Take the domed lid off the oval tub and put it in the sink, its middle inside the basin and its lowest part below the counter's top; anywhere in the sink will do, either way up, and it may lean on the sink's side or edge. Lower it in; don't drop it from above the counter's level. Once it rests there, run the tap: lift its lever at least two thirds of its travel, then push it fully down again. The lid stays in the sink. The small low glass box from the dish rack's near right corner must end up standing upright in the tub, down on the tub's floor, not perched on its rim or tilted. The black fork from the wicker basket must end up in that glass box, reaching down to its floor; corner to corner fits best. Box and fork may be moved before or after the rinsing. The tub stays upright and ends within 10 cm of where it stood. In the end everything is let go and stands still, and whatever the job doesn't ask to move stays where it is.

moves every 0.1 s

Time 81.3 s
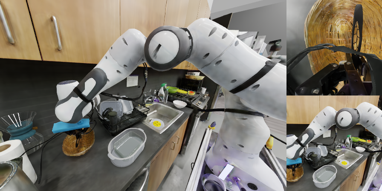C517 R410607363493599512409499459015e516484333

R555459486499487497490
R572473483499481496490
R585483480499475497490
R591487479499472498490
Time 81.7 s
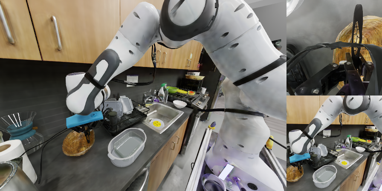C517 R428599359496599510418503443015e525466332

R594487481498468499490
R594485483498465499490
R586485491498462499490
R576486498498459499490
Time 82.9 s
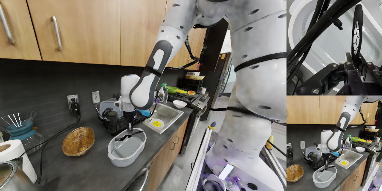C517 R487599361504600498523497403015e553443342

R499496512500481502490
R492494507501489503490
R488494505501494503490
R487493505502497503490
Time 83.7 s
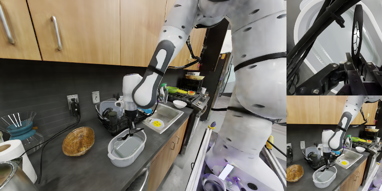C517 R488597363503600499536498407015e555442343

R492499504
R495501502
R497502500
R498503499
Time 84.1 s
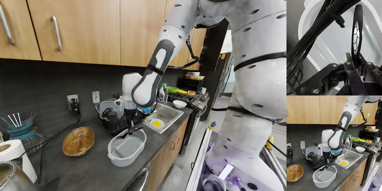C517 R486597364502600500536499407015e555442344

R499503499
R499503499
R499503499
R499503499
R499502499
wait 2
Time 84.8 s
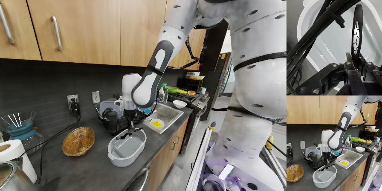C517 R486597363502600499536498407015e555443344

hold
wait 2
R498513503500499500490
R495527505500498500490
R495541505500497500490
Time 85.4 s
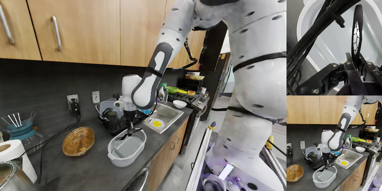C517 R485600364501600499538499407015e553445346

R496552505
R496553502
R495550499
R497542498
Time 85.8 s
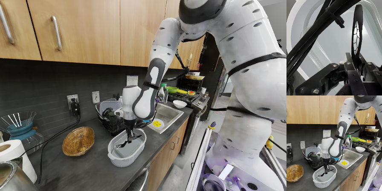C517 R485614364501600498539497408015e544454352

R500534498
R501521500
R500511502
R499503503
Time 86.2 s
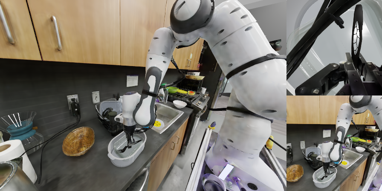C517 R486622363501600497539497408015e539459353

R499500504
R500499503
R500500502
hold
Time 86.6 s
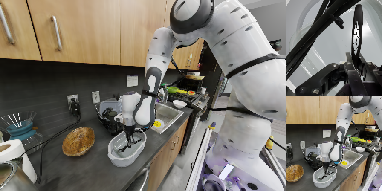C517 R485622363501600498539498408015e539459353

hold
R501499500501500500517
R502499500500500500517
R502499500500500500517
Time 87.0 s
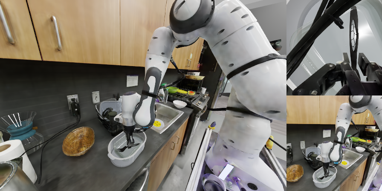C517 R485622364502600499539499408028e538459352

R502499500500500500508
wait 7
R500487500
R500476500
R501457499
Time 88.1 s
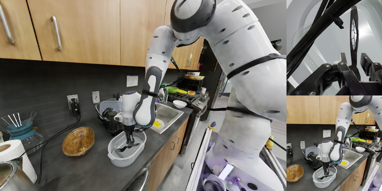C517 R484619364500600500539500408032e540457351

R504442498
R512428495499500498526
R519420492499500498526
R525422489499498497540
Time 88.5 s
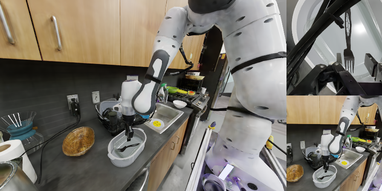C517 R483602362499600500537500407050e551446346

R529427487500498497536
R527445488500498497533
R524460490500498497523
R518477494499497498513
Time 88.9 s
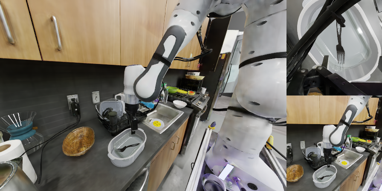C517 R488586359500600501537501407087e563436336

R513488497498497498500
R509494499498498498500
R507497499497498498500
R505497499497498498500
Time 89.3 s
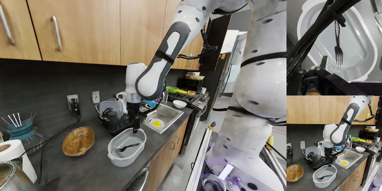C517 R490585359500600501537501407088e566435334

R504496499498498498500
R503496500499498498500
R501496500
R499497500
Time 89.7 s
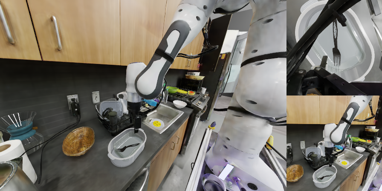C517 R491584359501600500539499408088e566435333

R498498500
R498499500
hold
hold
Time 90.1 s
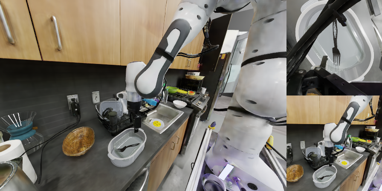C517 R491584359502600500539499408088e567435333

hold
hold
hold
hold
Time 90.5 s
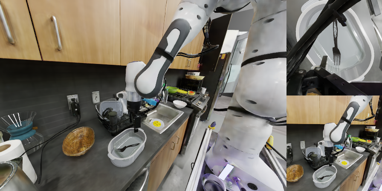C517 R491583359502600500539499408088e567435333

hold
hold
hold
hold
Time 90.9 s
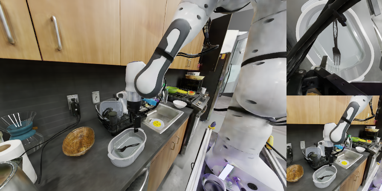C517 R491583359502600500539499408088e567435333

hold
hold
hold
hold
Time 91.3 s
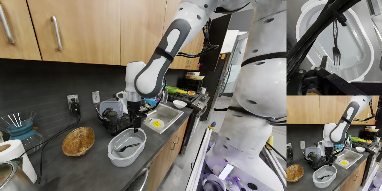C517 R491583359502600500539499408088e567435333

done
